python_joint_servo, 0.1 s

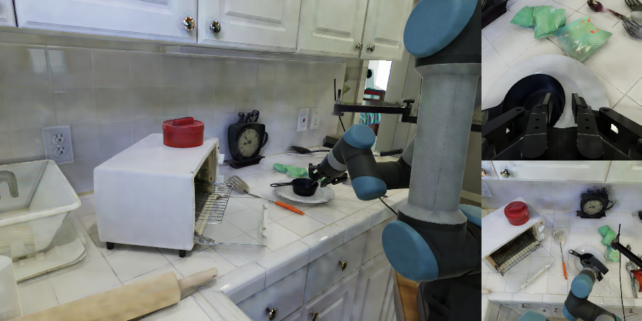R joints -232 -83 147 -198 -92 20, 388 -291 59, 40 -56 -73, -91 -37 -21, 25. Camera 241 742 441, 38 -88 -30, -91 -41 5
arm.servo_j([-4.046, -1.440, 2.560, -3.449, -1.608, 0.349])
arm.gripper.move(0.025)

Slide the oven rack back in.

arm.servo_j([-4.045, -1.491, 2.580, -3.440, -1.604, 0.277])
